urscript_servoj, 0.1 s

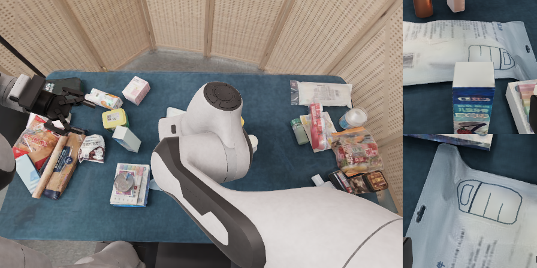R joints 47 -11 -10 -145 21 140 -128, 347 67 210, -7 29 -96, 97 25 0, 85. L joints 10 20 30 -116 -45 80 108, 430 376 214, -8 -86 -50, -100 10 0, 85. Camera 172 -7 843, 36 3 -93, 10 -99 1
servoj([0.8255, -0.1859, -0.1744, -2.5334, 0.3744, 2.4356, -2.2326]) # right
rq_move(1) # right
servoj([0.1709, 0.3473, 0.5243, -2.0173, -0.7865, 1.3991, 1.8872]) # left
rq_move(0) # left

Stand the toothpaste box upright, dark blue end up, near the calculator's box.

halt
